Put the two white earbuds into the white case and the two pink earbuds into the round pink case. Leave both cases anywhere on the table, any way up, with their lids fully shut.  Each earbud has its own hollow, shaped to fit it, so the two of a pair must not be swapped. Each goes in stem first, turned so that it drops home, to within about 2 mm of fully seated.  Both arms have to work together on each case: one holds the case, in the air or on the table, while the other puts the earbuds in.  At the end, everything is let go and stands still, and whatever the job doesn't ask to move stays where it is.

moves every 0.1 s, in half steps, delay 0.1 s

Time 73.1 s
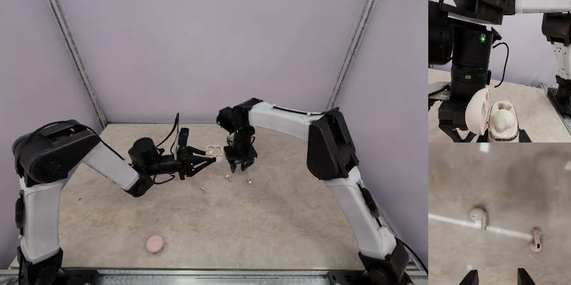C540 R519646385494600500598505519032 L497613370599490507505482402023

R469510532502534510500
R474512530502530510500
R482510523501524507500
R485506520501520507500
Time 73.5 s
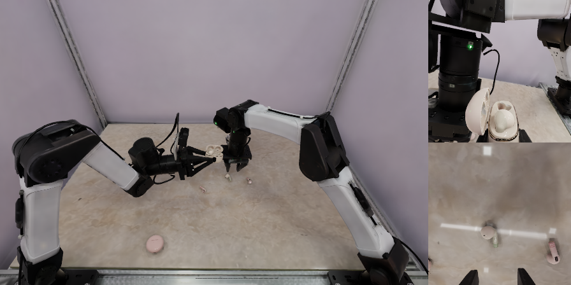C540 R515649388491600500599509505032 L497613370599490507505482402023

R484502522504518506500
R484502523504518506500
R484506522502518505500
R485506520502516505500
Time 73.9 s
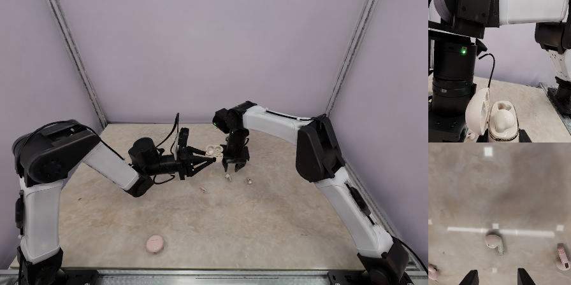C540 R513650390489599501599511498032 L497613370599490507505482402023

R492504514503512503500
R496498509501510503500
R498494510503506503500
R498494510503506503500
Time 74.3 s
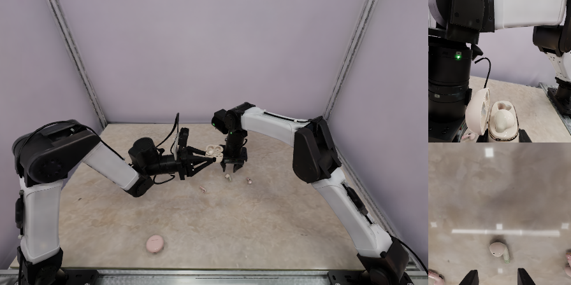C540 R512652391488599500599512494032 L497613370599490507505482402023

R499494508504504502500
R499494508504504502500
R499496508
R499494508
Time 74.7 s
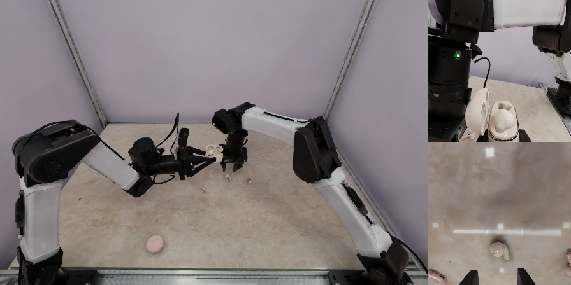C540 R512652391488599500599512493032 L497613370599490507505482402023

R499494508
R498496504
R498496504
R499496502
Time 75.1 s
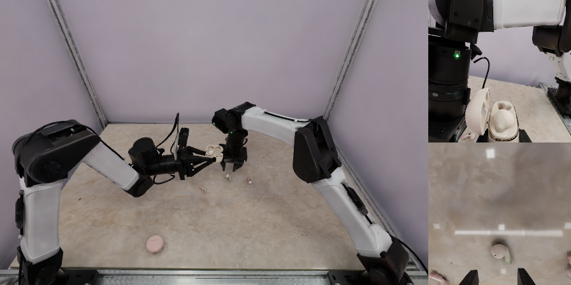C540 R512652392487599501599513492032 L497613370599490507505482402023

R500496500
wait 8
R500504500
R500510500
R501522503
R502530501500502500500
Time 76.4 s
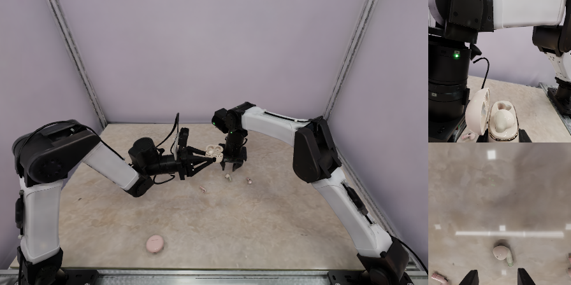C540 R511652393487599502599513492032 L497613370599490507505482402023

R503528499
R502526501
R498520504
R499522502
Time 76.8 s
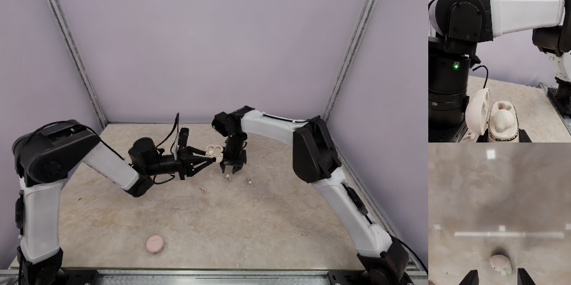C540 R511655393487599502599513492032 L497613370599490507505482402023

R503524499
R503528497
R501528498
R501526498
